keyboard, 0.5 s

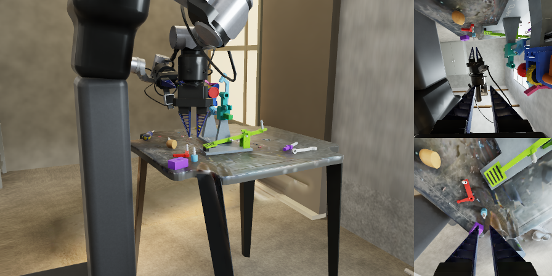R -41 237 1123, 0 100 1, 98 0 -21, 24. L -105 118 1405, 37 22 -90, 93 -5 37, 33. Camera 325, 0 22 98, 100 0 0

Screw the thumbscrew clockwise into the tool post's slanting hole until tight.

R> x1 L> a2 f6 w1 k4 e1 j2 x1
